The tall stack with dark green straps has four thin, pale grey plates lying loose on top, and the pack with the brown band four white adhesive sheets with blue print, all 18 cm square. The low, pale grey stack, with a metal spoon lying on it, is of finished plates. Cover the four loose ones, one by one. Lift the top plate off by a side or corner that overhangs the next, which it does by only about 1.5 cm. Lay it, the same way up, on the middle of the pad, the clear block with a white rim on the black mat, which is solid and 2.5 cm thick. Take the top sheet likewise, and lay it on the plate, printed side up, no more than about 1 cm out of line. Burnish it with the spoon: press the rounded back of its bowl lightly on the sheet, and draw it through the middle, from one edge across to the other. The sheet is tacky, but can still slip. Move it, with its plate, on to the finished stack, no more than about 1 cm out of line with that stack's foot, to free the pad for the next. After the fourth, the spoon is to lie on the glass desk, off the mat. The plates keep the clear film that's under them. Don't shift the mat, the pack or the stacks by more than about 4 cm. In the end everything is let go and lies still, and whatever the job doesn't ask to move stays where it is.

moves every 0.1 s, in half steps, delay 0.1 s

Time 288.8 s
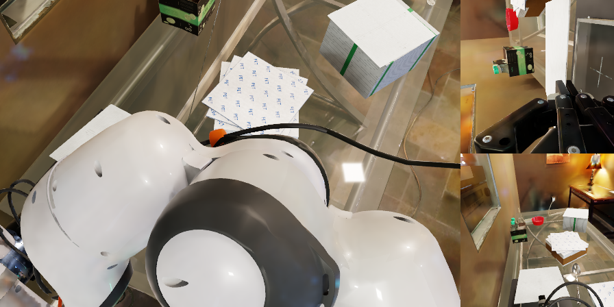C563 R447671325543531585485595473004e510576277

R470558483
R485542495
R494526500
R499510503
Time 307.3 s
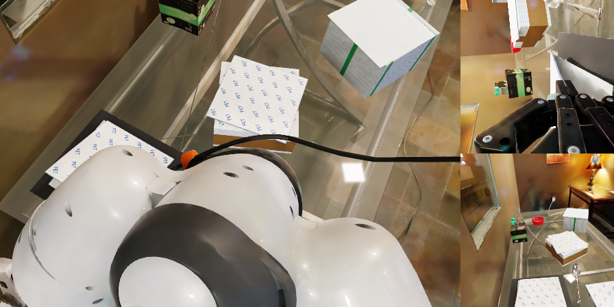C563 R460679311551525583487597479008e505578274

R500498500501500502515
R500498500501500502506
hold
hold
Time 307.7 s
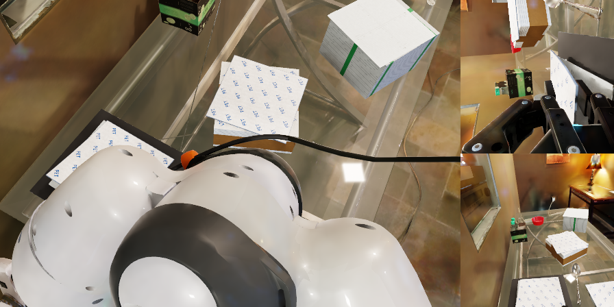C563 R460679311550525583487597479028e506578275

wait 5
R500502500491498503500
R500506500484498508500
R502512499471498515500
R504516500463498520500
R509516501456498520500
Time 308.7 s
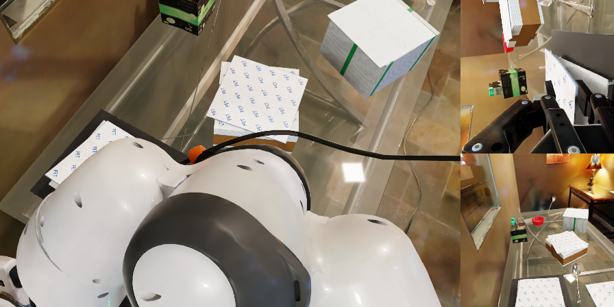C563 R458680311549532581481595474028e509577276

R513516500455498521500
R511514496458498518500
R510512492463498516500
R509510490473498508500
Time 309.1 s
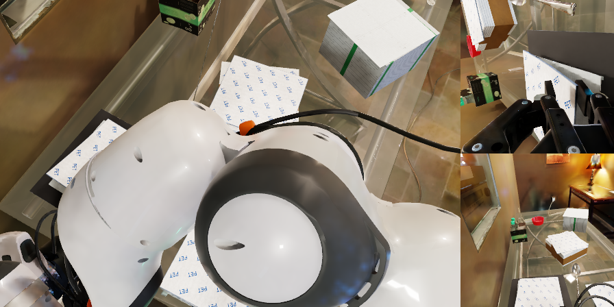C563 R459682312544552573470585457028e520572280

R507506489482496504500
R504504488489496500540
R501504487491496499540
R501502491493498498540
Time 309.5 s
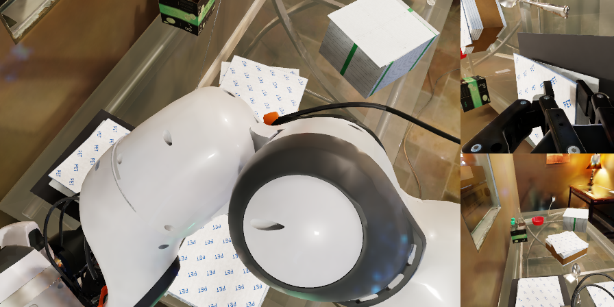C563 R459683312542558570467581452039e524571282

R502500493493498498532
R503498497495498498524
R502498499497498499515
R503498501497500499506
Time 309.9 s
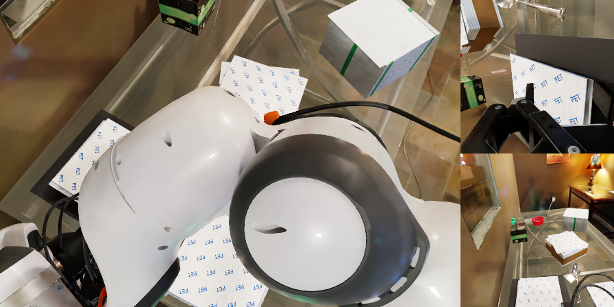C563 R459683310541560569468580449072e524570281

R504502500
R503502503
R503504501
R501504502
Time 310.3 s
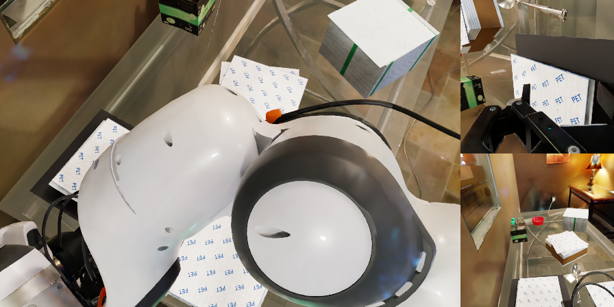C563 R460683310542560568468580449072e525569281

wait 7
R501488497
R502476495
R515460494
R530444493
R551450505501502502500
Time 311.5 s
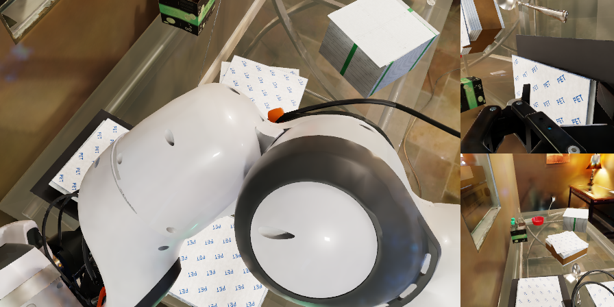C563 R460681310542561568468579448072e526568280

R567462514502506506500
R578484526499522515482
R583500533498538524482
R575506534498552535471
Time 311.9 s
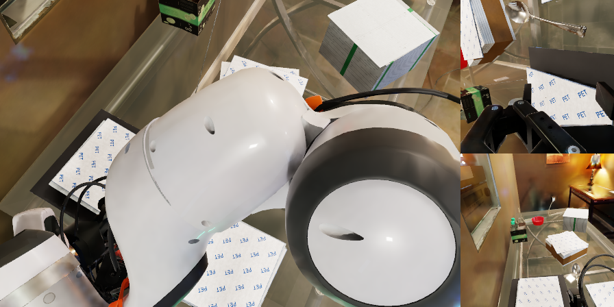C563 R469677313544562565463578450065e534563280

R564508529498558539480
R551506524499562543481
R541504519499564543490
R534502517499566543488
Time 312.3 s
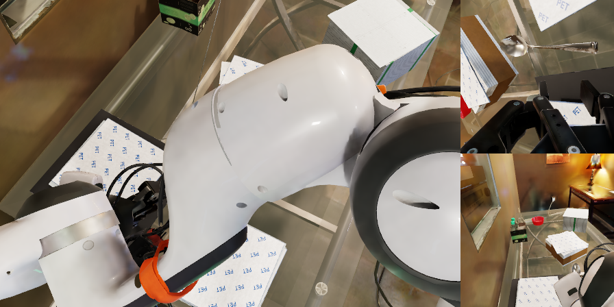C563 R480680318548572550437568462036e545562281

R530500517497568544495
R525502516497568544500
R525502516497570544500
R525504514495570544500
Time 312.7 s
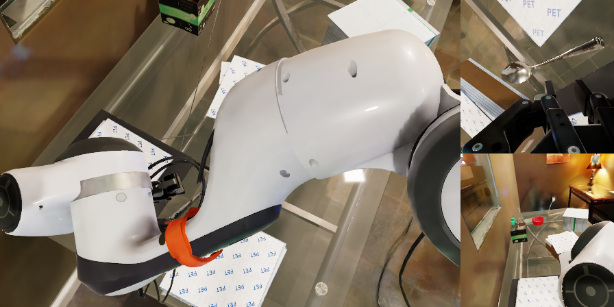C563 R486680322546582533416552486028e555561281

R522506513495570544500
R519508512493570545500
R519508512493570545500
R519508512493570545500e593526493
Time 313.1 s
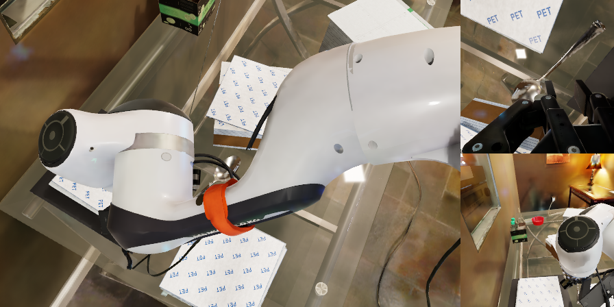C563 R491681325536591518407534515028e566562280

R519508512493570545500e596528488
R521508509493568543500
R522510507494566541500
R521512505493558539500
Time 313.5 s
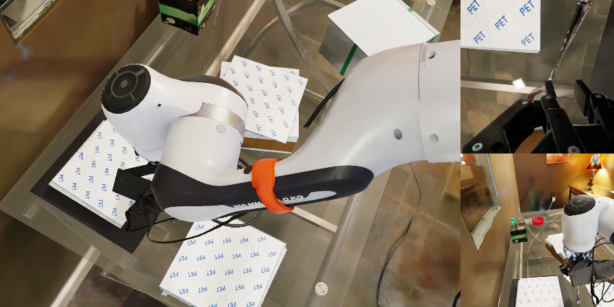C563 R496683329520598506412515545028e579564277

R518514504494552534500
R514518503494542530500
R509522501494534524500
R501524497495524517500
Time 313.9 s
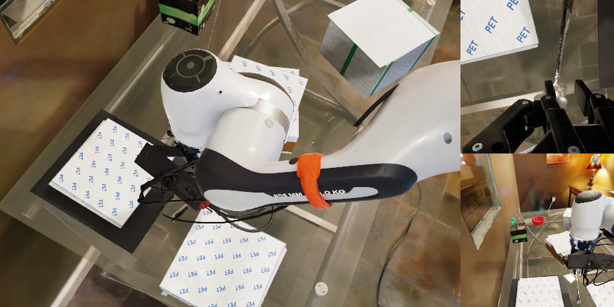C563 R502686332504600501424503565028e589567275

R496526495497516510500
R492518495498510505500
R490510497501508504500
R489506500501506502500
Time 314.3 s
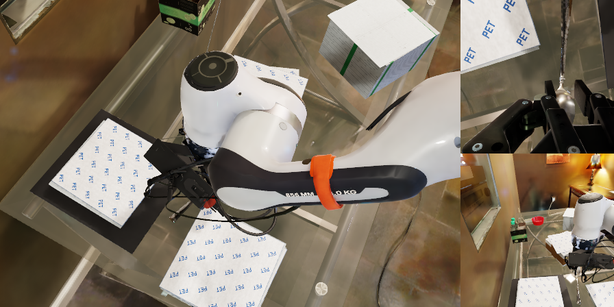C563 R502688332501600499427501569028e592570274

R492504501
R492504503
R492504501
R492504503
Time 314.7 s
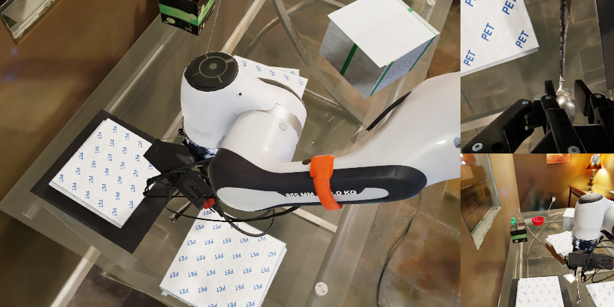C563 R502688331501600499428501570028e592570275

R494502502
R496502501
hold
hold
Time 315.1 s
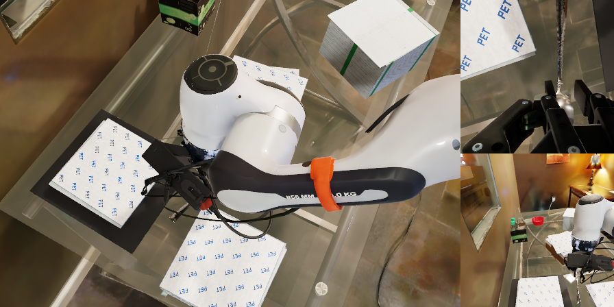C563 R501689331500600499429500570028e593571275

R503496503
R503496503
R503496503
hold
hold
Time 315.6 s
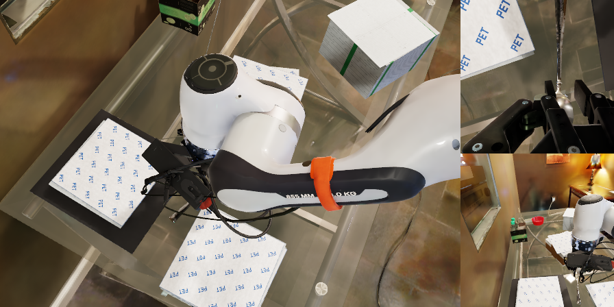C563 R501689332500600499429500571028e593572275

hold
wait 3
R502516499
R502528499
R502536499
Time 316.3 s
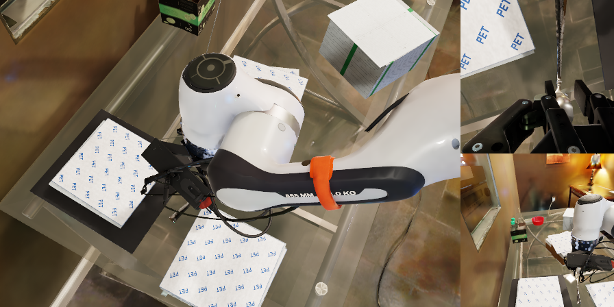C563 R501689332501600499429501570028e593572275

R500540500
R496538501
R493534505
R493530505
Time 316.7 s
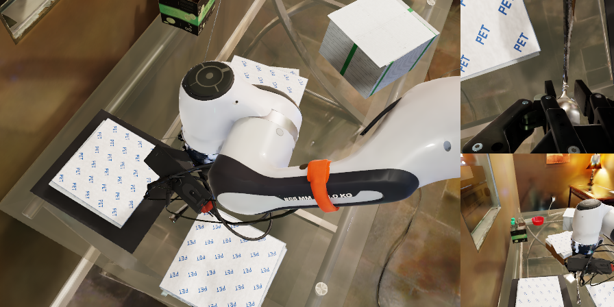C563 R502693331502600499429502570028e592574277

R493528505
R493528505502502506500
R491524505502502506500
R491522505502502506500
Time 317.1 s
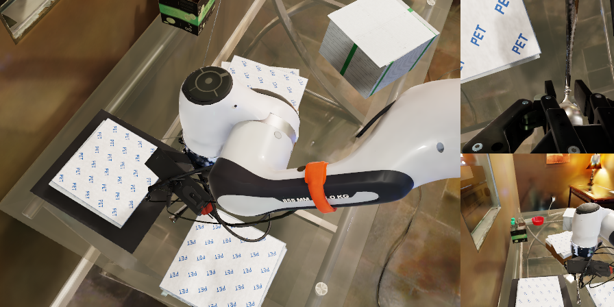C563 R503696331503600498429503570028e592575278

R491516503502500506500
R491512503504500505500
R491510503504500505500
R492510503502502506500
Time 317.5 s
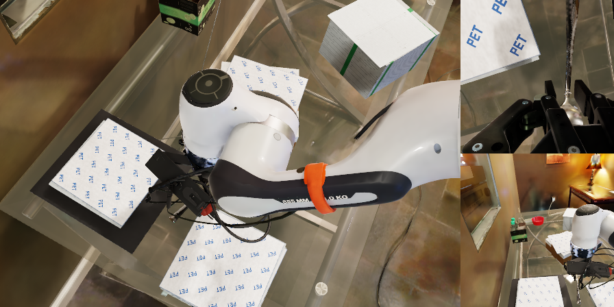C563 R502697331502600499428503570028e592576278

R492510503
R496508501
R498506501
hold
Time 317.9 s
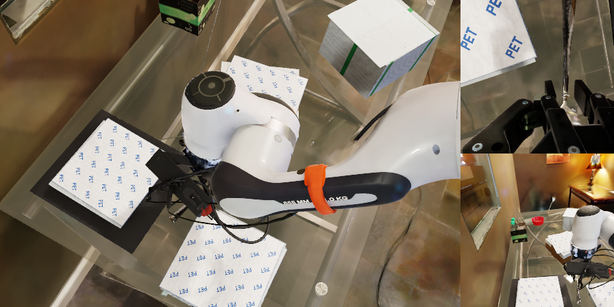C563 R502699332500600499429501570028e592577279

hold
hold
hold
R499500498500500500472
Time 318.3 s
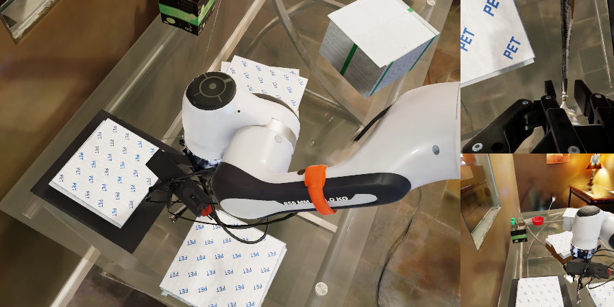C563 R501699332500600500429500571028e592577279

R499500498500500500472
R501500497500500500474
R501500497500500500484
R504500499500500500492
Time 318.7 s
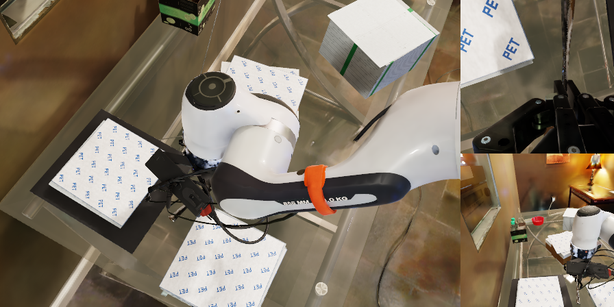C563 R501698332500600500429500571008e592577279

R504500499500500500492
R504500499500500500492
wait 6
R501488497
R499478498
R477450496496496501492
R456424495493494505492
R423402494485488510492
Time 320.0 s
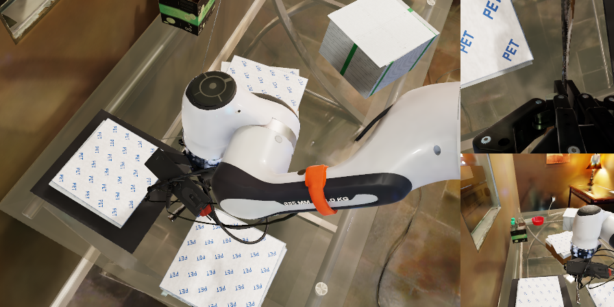C563 R500697332498600500429499571007e592576279

R404394495477482513492
R390398502468476518492
R378408509463472522492
R371426520460472525492
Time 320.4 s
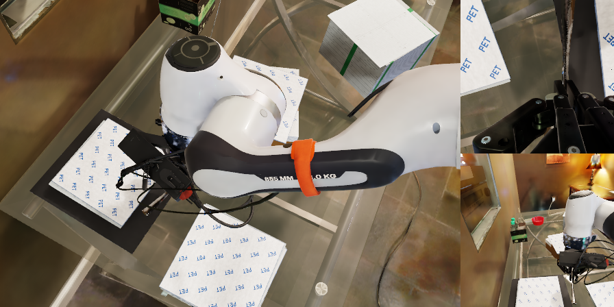C563 R485681331491599489424500565007e587576281

R368440530458472526492
R369464533458474526492
R368482536460474525492
R381506529466478523492
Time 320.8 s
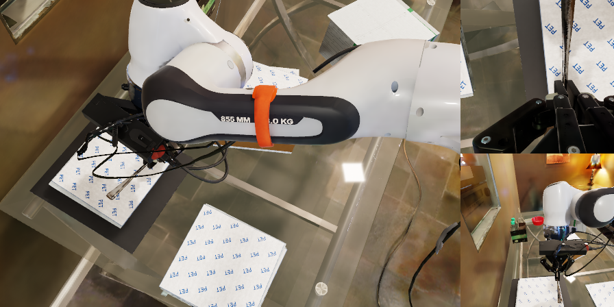C563 R470675335484596476418501557007e579583288

R394526524471482519492
R420538515477486513492
R443542508480490510492
R467532504485492506492
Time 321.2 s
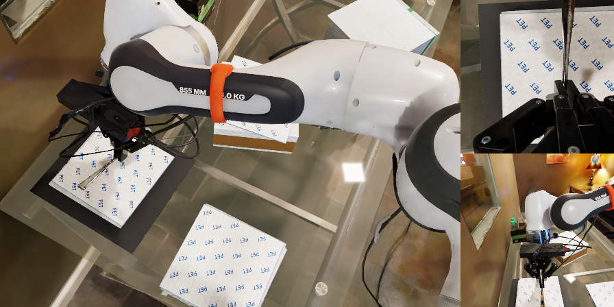C563 R455680339479592466415499552007e567593294

R483520500487492505492
R493504498489492504492
R497494497491494503492
R497492497492494503492
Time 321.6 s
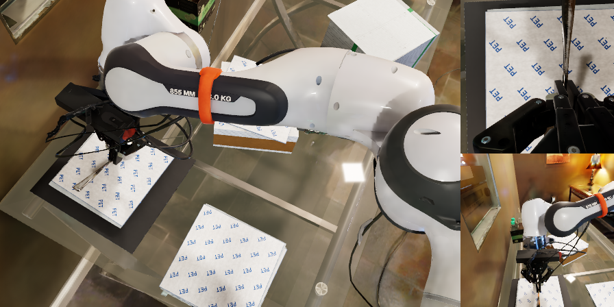C563 R453684340477591464415499552007e563598296

R495492493492492503492
R495492491492492503492
R495492491492492503492
R495492491492494503492
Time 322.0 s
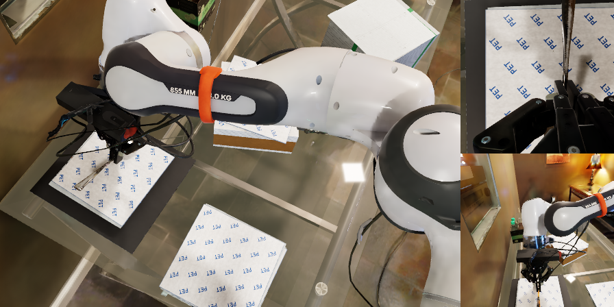C563 R453684340478590464414499551007e563598296

R493494494492496503492
R494494496
R497496497
R497496499
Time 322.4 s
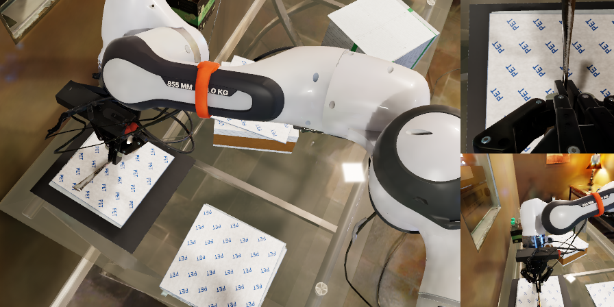C563 R452684339478589460413500549007e562599296

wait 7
R502504499
R502504499
R502504499
R502504499
R502504499
R502502499
R503502501
hold
R503528501
R503530501
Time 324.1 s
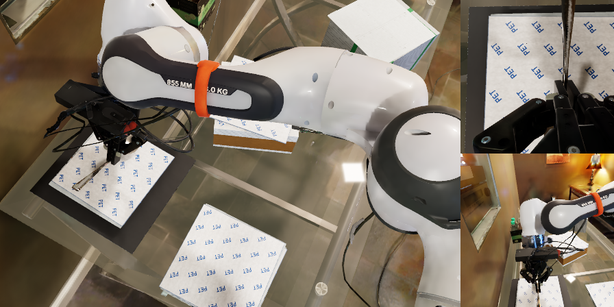C563 R452684339477589459413500549007e561599296

R503530501
R503528501
R501528497
R498526494
R492526484
R487526475
R479524461
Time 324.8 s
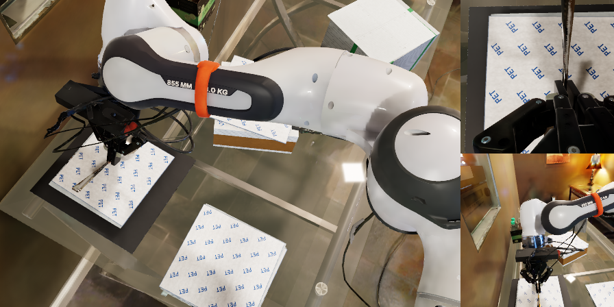C563 R452684339477588459413500549007e561600296

R473524450
R465522440
R464522437
R462524437504504499492
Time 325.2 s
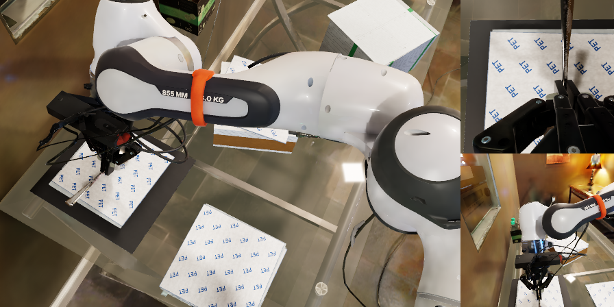C563 R448685331478588458412500548007e561600296

R464524439506504498492
R464524439506504498492
R463524439506506498492
R463526441506506498492
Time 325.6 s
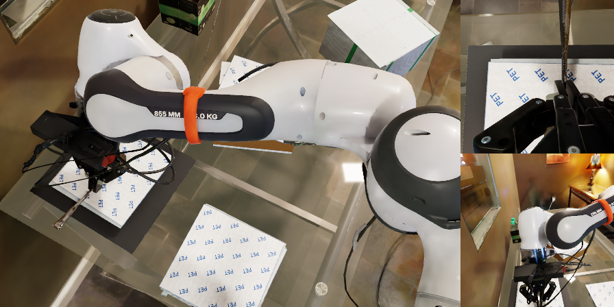C563 R444686324478588458412501548007e561600296

R465526445506504498492
R474528458506504498492
R476528464506504498492
R477528468506504498492
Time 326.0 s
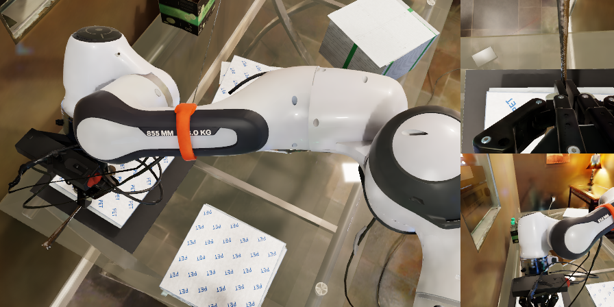C563 R440687317477588458412501548007e561600296

R479528467506504498492
R481526473506504498492
R484524474504504499492
R485522476504504499492
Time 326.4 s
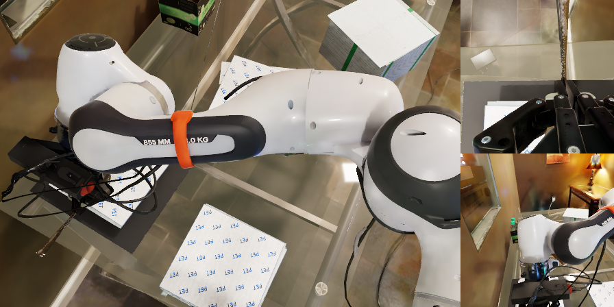C563 R438687313477588458412500548007e560600296

R485522476505504496492
R485522478505504496492
R485520476505502496492
R485520476506502498492
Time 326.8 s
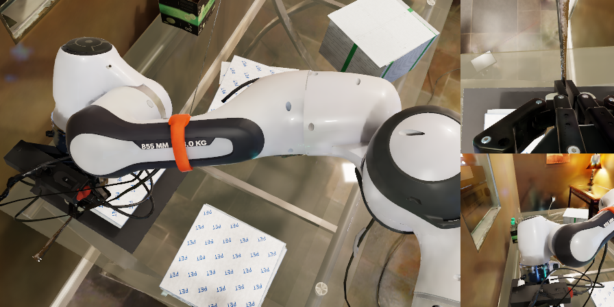C563 R437687312477588458413501548007e560600296

R486520480506502498492
R490518485506504498492
R492518490506504498492
R493518494506504498492
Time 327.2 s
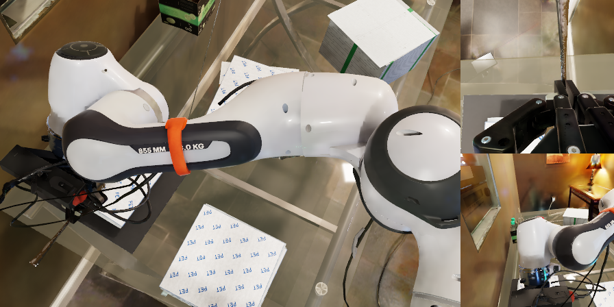C563 R436687309477588457412501548007e559600296

R494516496506504498492
R494516496506504498492
R495516498506504498492
R495514498
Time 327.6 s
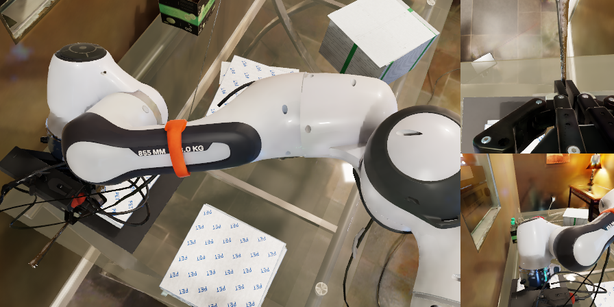C563 R435687309477588458413501549007e559600296

R500500500500500500492
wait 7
R500498500
R500496500
R503484501
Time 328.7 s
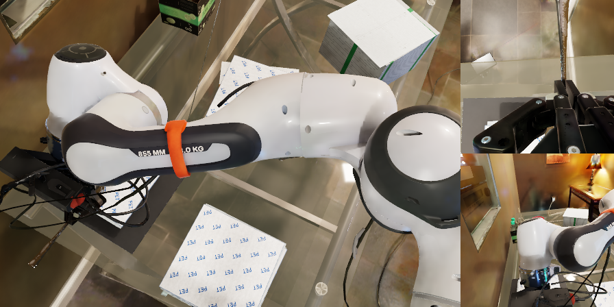C563 R435687309477588458413501549007e559600296

R505472502
R521456509
R536442517504502499492
R573438530506504498492
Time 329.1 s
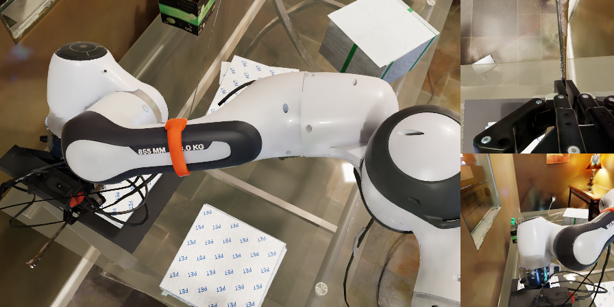C563 R435685310476587458413500550007e562598296

R606440538507506495492
R639454547510510492492
R657466550511512490492
R665484548513514489492
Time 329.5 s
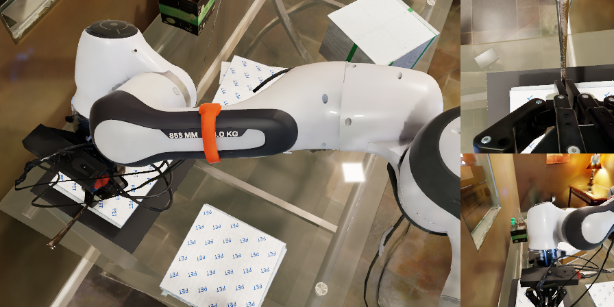C563 R448680317475589461416501554007e571594293

R664496546515516488493
R660510541517516489492
R656520540521516488492
R644530536520514490492
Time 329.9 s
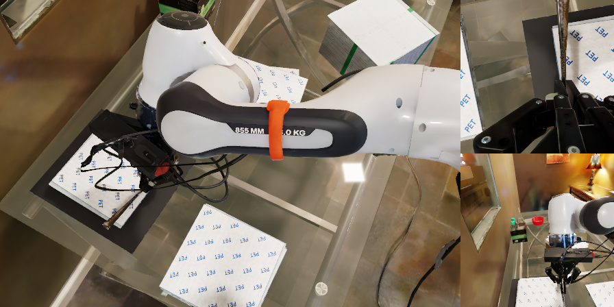C563 R476682325477592467423503563007e589589285

R634538533520512490492
R610544527517508494492
R593546525515506494492
R563544519514502497492e522488479
